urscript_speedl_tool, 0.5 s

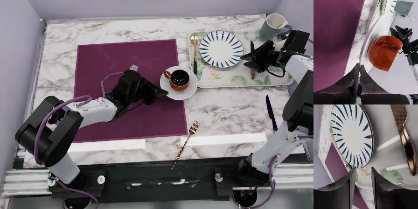R 371 757 495, -31 69 65, 59 68 -43, 31. L 20 755 346, 67 52 53, 40 -85 33, 5. Camera 839, -1 93 36, 100 1 0

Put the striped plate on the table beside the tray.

speedl(in_tool([-0.018, 0.032, 0.000, 0.03, -0.05, 0.29]), a=5) # right
rq_move(165) # right
speedl(in_tool([0.000, 0.000, 0.000, 0.00, 0.00, 0.00]), a=5) # left
rq_move(255) # left
